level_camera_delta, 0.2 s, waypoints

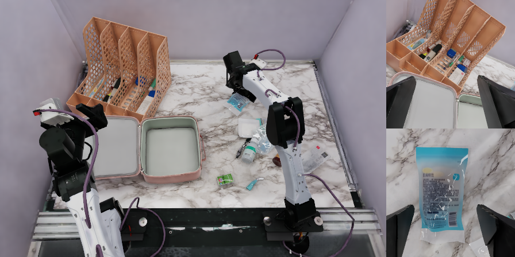R 230 899 709, 45 74 50, 77 -3 -64, 88. L -315 657 436, -13 6 99, 91 -40 14, 89. Camera 968, 1 87 50, 100 -1 0

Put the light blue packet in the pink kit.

R497506503498501504501 L500500500
